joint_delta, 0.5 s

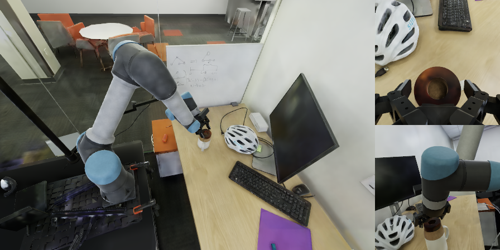R joints -156 -51 113 -165 -128 -291, 550 221 138, 41 -50 -77, -77 -64 0, 85. Camera 199 -349 913, 24 63 -74, 95 -30 5

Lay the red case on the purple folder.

R500450500549500500500
